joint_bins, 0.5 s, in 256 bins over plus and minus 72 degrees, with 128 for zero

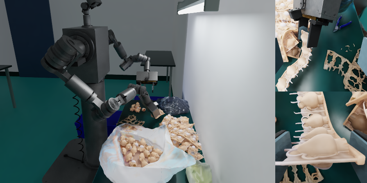R joints 133 -99 16 67 42 -50 -147, 385 45 107, 18 62 -76, 63 -67 -40, 57. L joints -110 -57 145 -120 -62 53 32, 338 150 229, 4 -81 -58, -100 -4 -1, 76. Camera 418 -1214 715, -10 93 -34, 99 10 0

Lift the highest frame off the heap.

140 134 152 143 163 96 161 49 128 128 128 128 128 128 128 235
